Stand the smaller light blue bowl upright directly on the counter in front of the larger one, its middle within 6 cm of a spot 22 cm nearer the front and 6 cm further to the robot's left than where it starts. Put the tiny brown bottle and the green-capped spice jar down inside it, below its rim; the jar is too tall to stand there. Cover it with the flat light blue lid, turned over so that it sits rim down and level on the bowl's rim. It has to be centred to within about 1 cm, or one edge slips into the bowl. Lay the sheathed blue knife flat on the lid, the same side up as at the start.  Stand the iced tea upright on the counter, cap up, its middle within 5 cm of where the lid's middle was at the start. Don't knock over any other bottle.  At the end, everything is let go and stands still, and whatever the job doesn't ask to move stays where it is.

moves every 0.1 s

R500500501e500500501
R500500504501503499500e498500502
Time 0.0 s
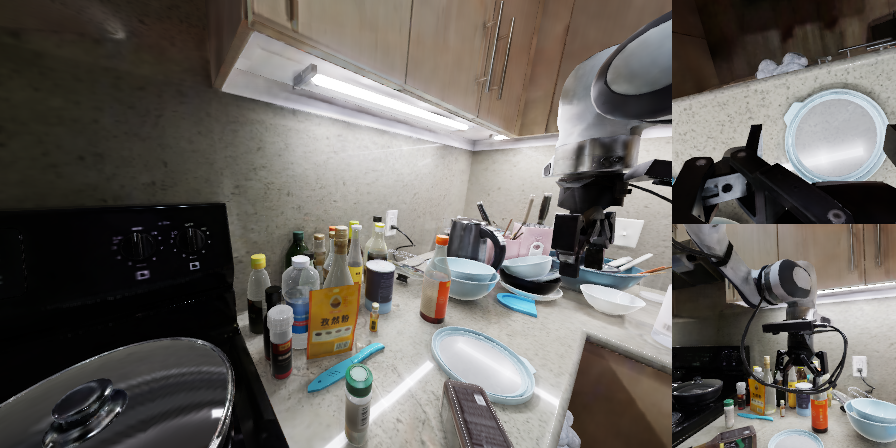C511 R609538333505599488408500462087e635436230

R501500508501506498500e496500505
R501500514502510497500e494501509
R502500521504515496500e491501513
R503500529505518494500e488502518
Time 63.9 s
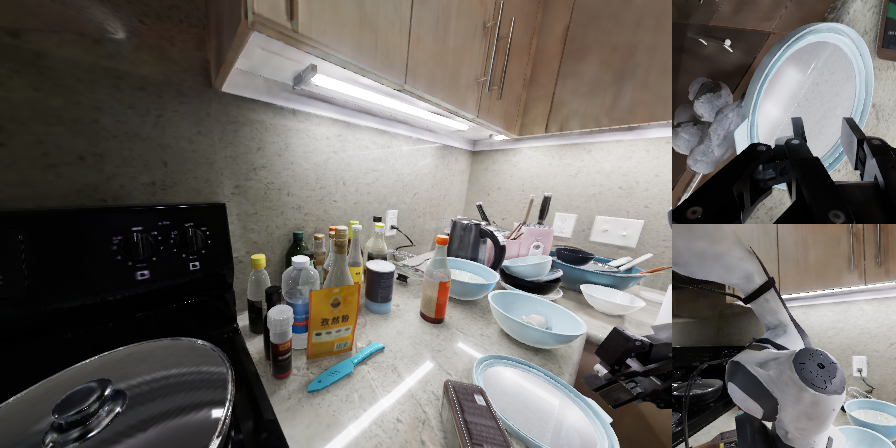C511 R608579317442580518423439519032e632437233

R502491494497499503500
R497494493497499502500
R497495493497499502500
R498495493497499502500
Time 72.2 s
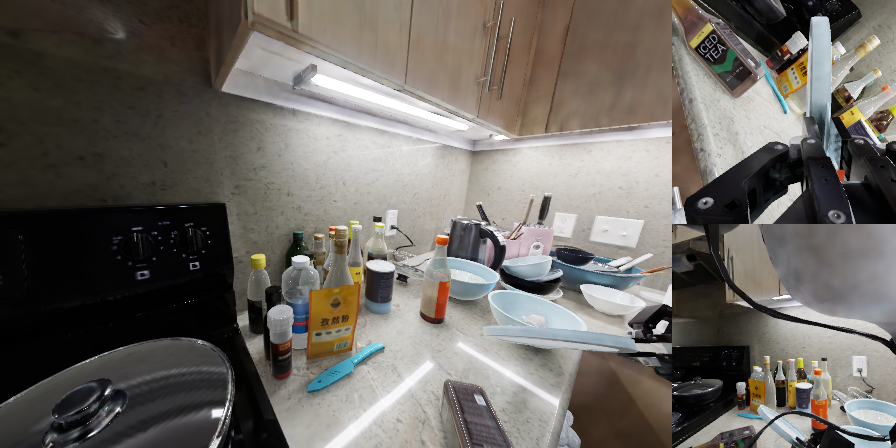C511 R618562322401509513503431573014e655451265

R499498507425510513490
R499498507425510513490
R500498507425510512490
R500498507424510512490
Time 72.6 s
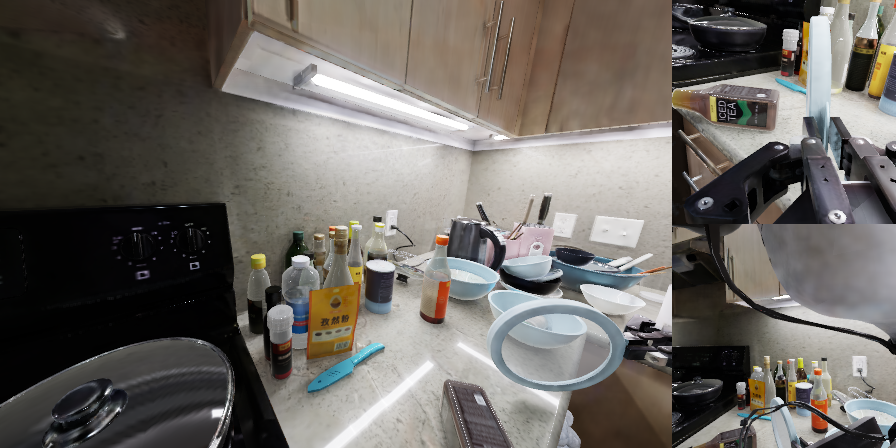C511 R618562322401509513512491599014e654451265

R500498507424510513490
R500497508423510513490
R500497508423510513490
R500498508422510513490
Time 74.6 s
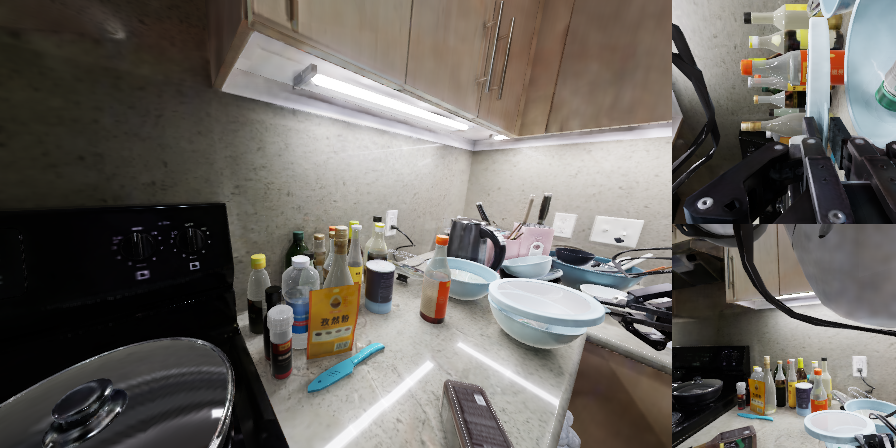C511 R642559350415502553502600499014e658455269

R519507523501509502490
R517508521500508501490
R516509519500507501490
R516509519500507501490
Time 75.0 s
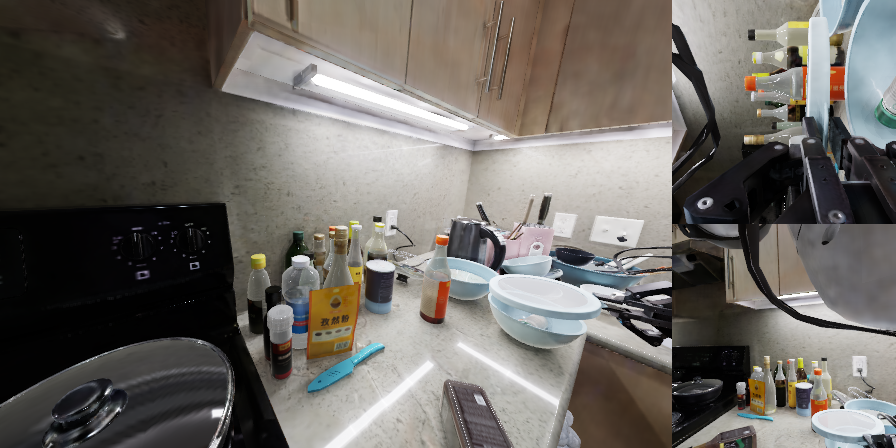C511 R644559352418501557501600500014e659455269

R516509519500507501490
R515509518500507501490
R513509516500506500490
R511509514500505500490
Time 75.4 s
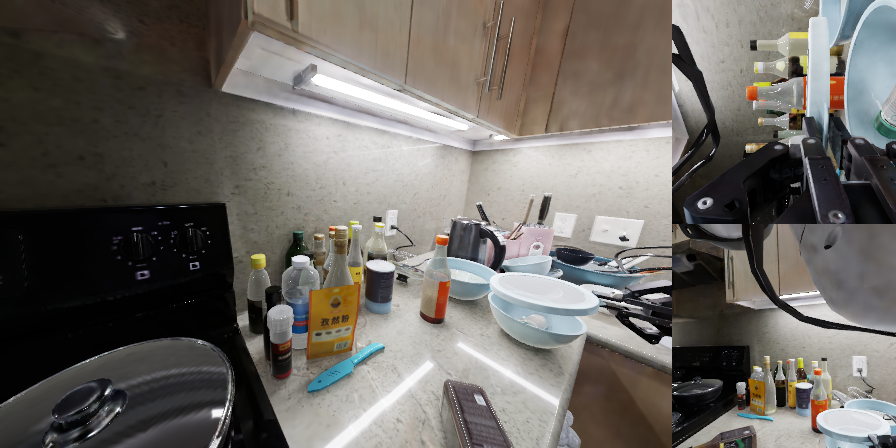C511 R646559354420500559500600500014e659456270

R510509513500504500490
R509509512500504500490
R509509512500504500490
R508509511500504500490
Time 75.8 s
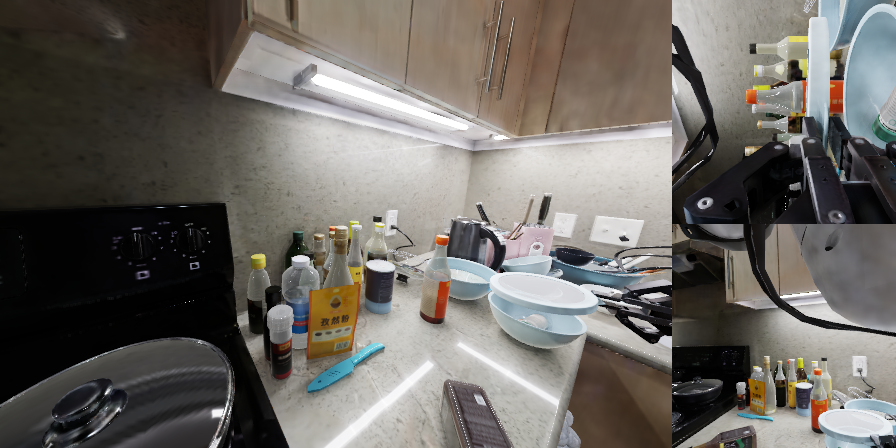C511 R647559355420501561501600500014e659456270

R507508509
R504506506
R502504503
hold
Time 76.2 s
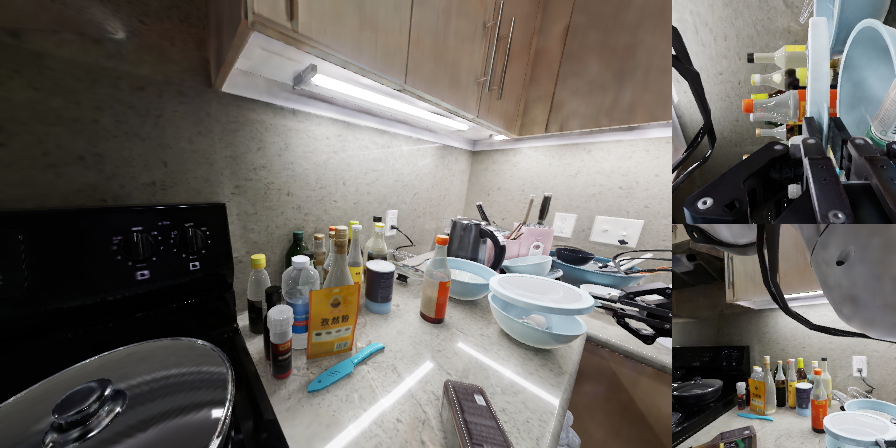C511 R649561357422500562500600499014e660458271

hold
R499498500
R499498499
R499498499
R499498499
R499498499
R499498499
R499498499
R499498499
R500504497
R501509495
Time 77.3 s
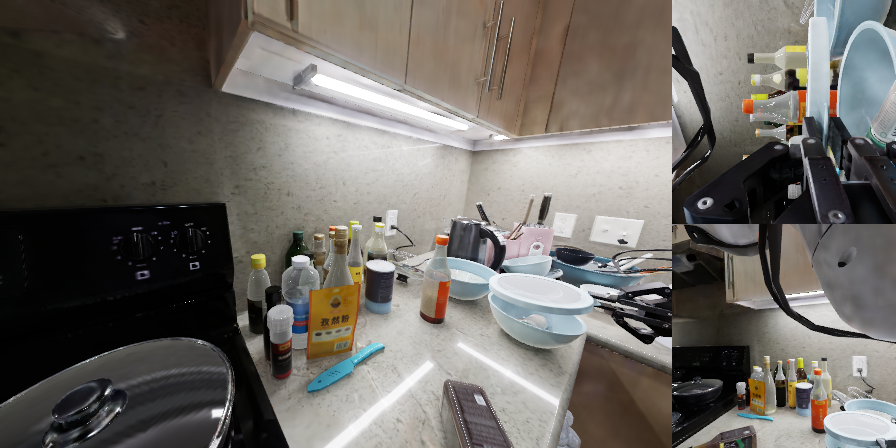C511 R649561358422500562500600500014e661458272

R501515495
R501519495
R500521496
R500520497
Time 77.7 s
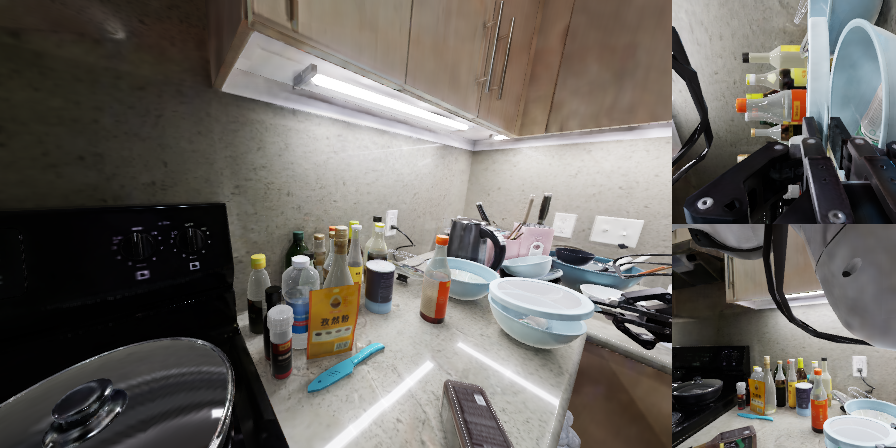C511 R649564357422501563501600500014e661459273

R500518499
R501516500
R502515502
R503514502
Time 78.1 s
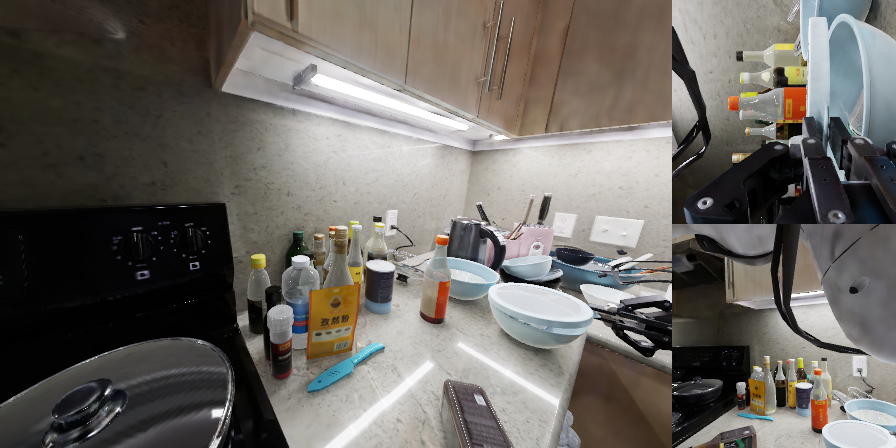C511 R648568356422501562501600499014e662461274

R503511502
R502508502
R503507501
R503507501
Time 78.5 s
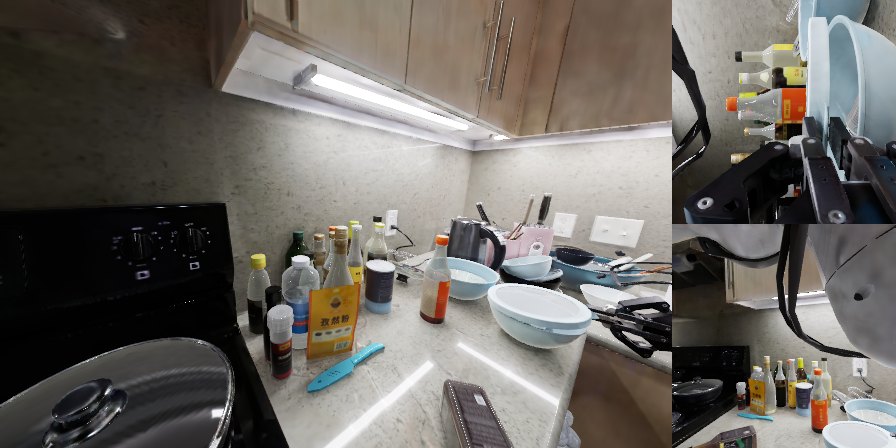C511 R648569357422501562501600500014e663462275

R503507501
R502506500
R502505499
R501503499
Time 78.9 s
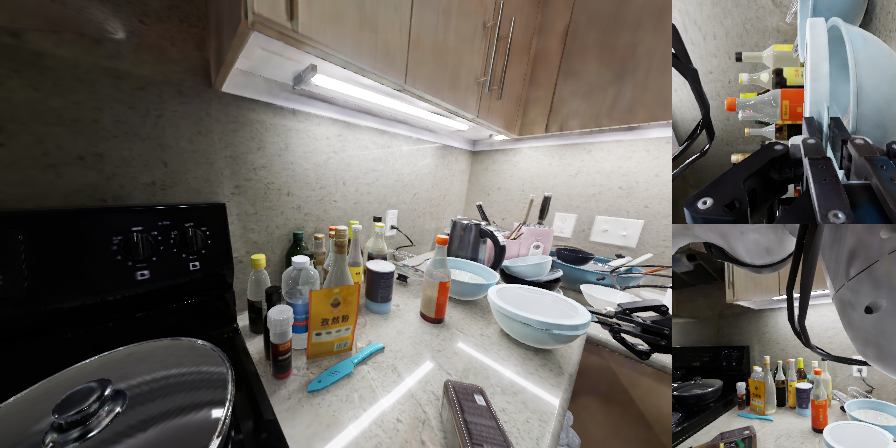C511 R649570357422500562500600500014e664464276

hold
hold
hold
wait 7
R500498500500500500514
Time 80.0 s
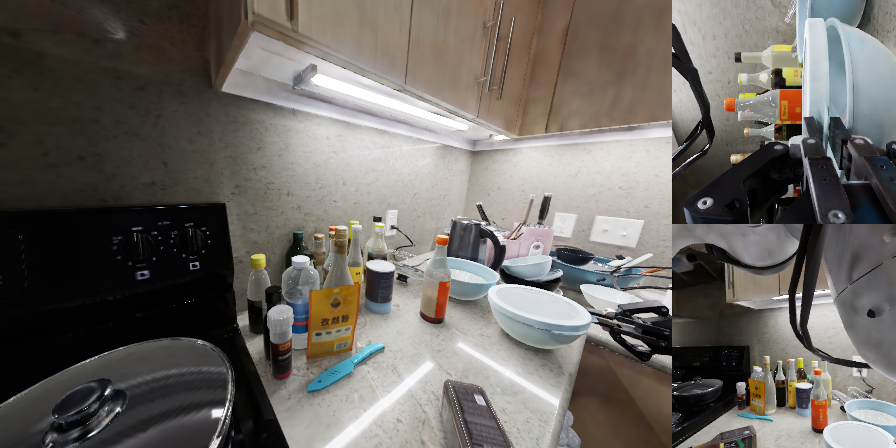C511 R649571357422500562500600500014e664464277

R500498500500500500509
R500498500500500500509
hold
hold
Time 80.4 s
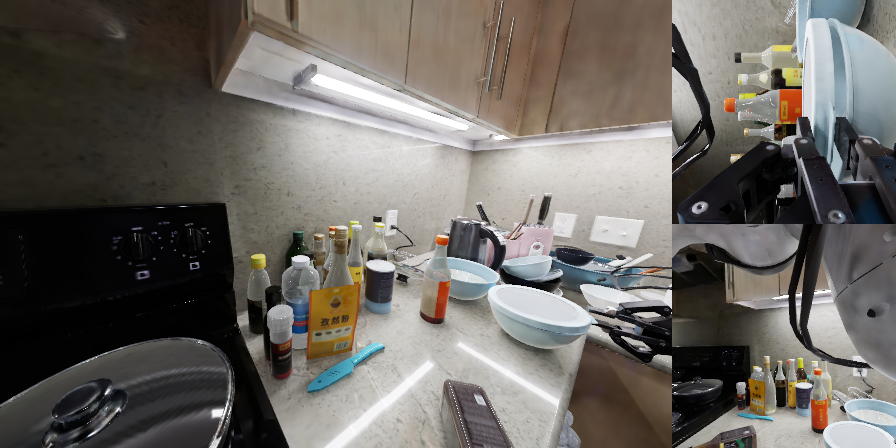C511 R649571357422500562500600500023e664464277

hold
hold
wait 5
R505501494
R510501490
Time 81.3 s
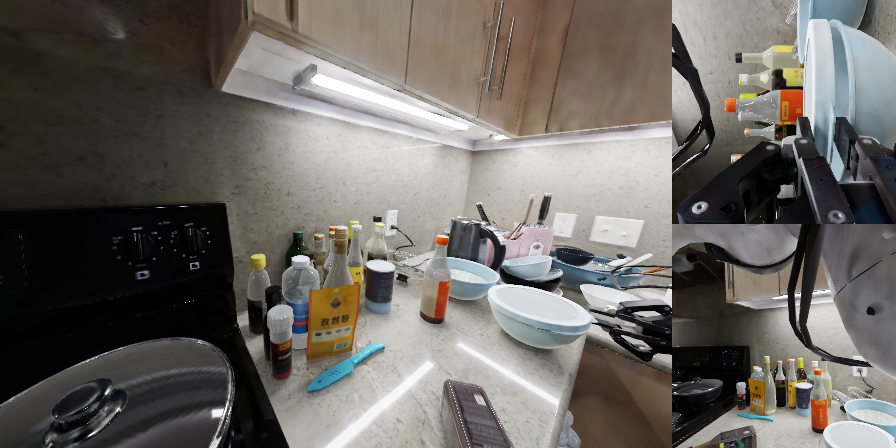C511 R650571357422500563501600500023e664464276

R513500487
R514500486
R512498486
R509498487
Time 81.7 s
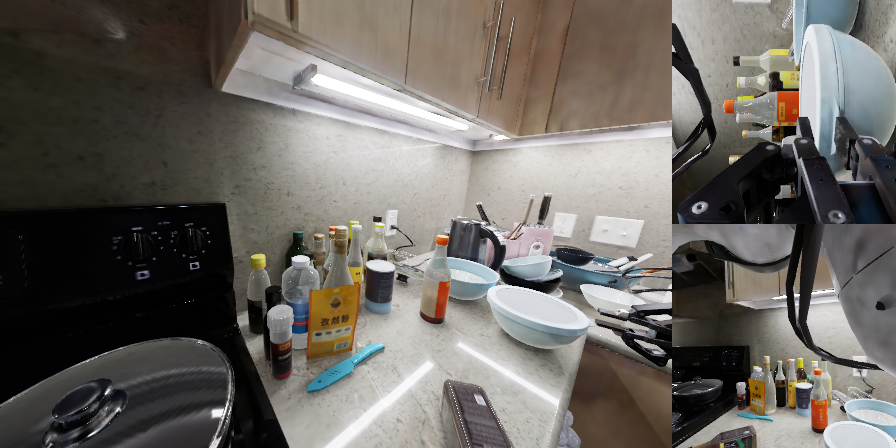C511 R653571355423501564501600499023e665464276

R508498488
R507498488
R507498488
R505498489
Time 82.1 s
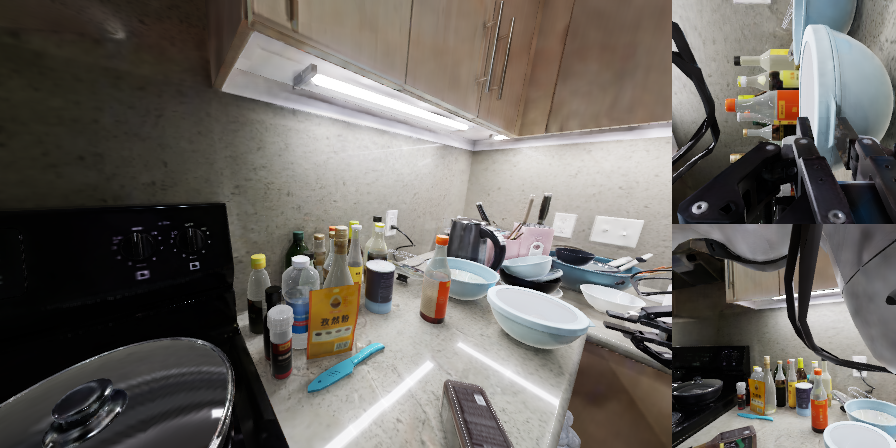C511 R656571353423502564501600499023e666464275

R503498491
R501498493
R500499494501497501500
R499499494501497501500
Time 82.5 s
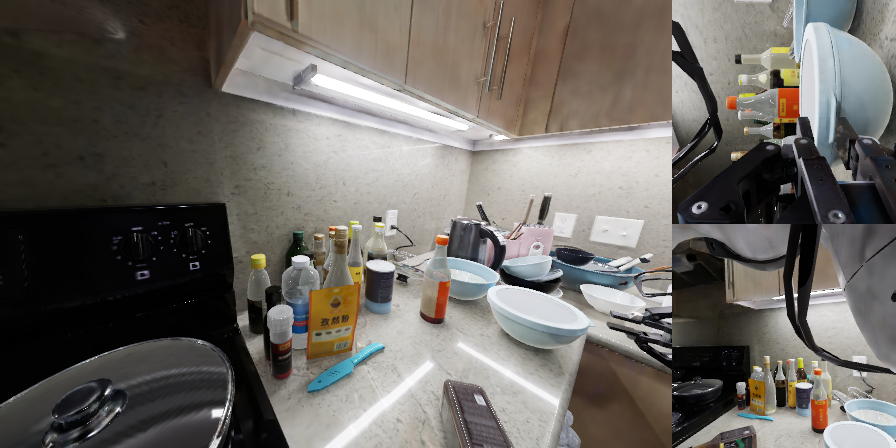C511 R656571351422501563501600499023e666464275

R500499495
R501500498
hold
hold
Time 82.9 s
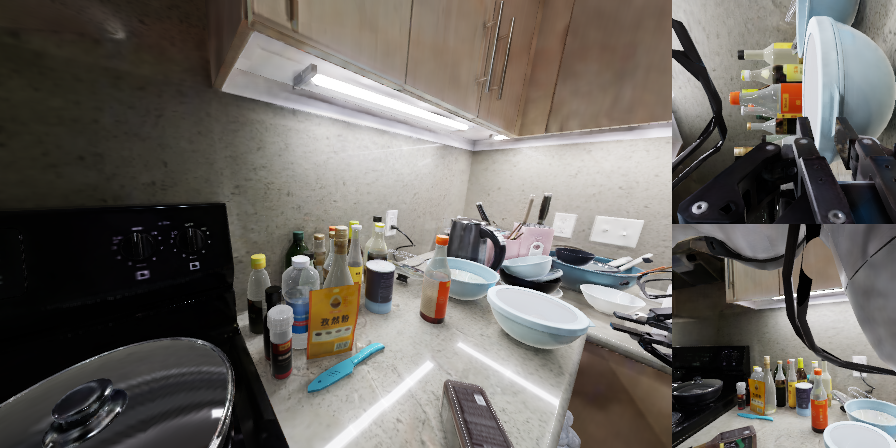C511 R656570350422500562500600500023e667464274

R501502501
R501502501
R501502501
R500502501
R500502501
hold
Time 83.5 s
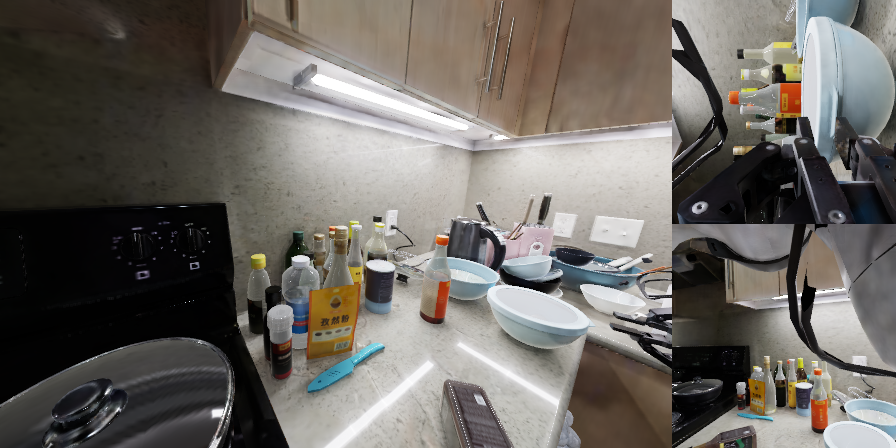C511 R657570350421500562501600500023e667464275

hold
hold
hold
hold
R495484497498497494540
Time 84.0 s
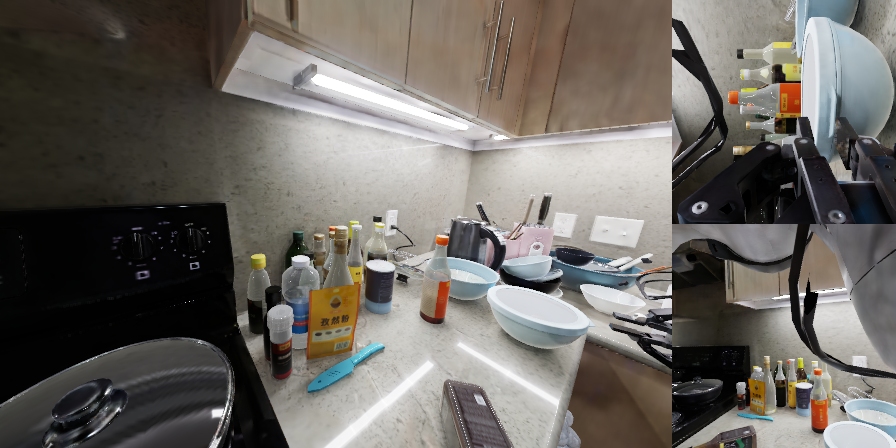C511 R657571350421500561501600500025e667463274

R491468493496494487540
R487454491494491480540
R484444490492491476540
R477443490491491475540
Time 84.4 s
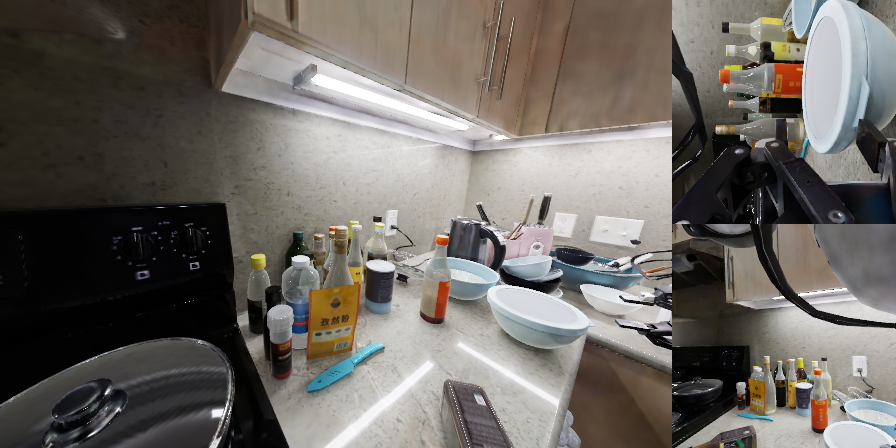C511 R655563349416512553514599500055e661456269

R471447488490492475533
R462461488491493476524
R455472488491493477514
R450485490492494478505
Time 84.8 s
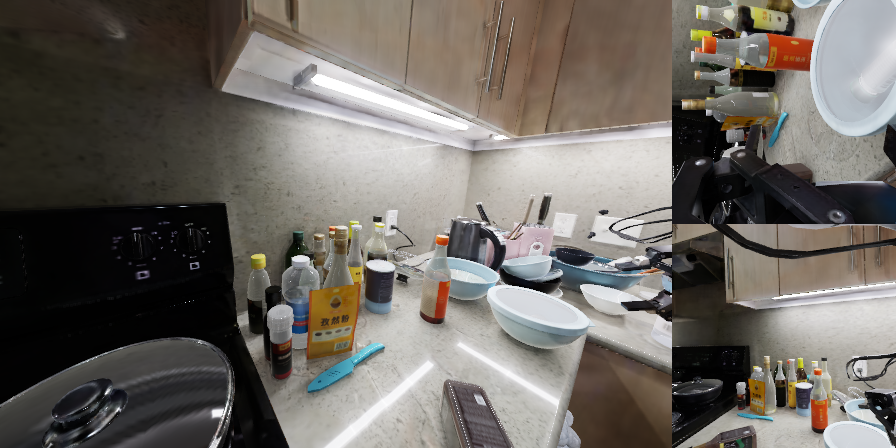C511 R645549348417539540541591497088e648443251

R448493492492494479500
R456497493493496483500
R458499494494496484500
R459500495494496483500
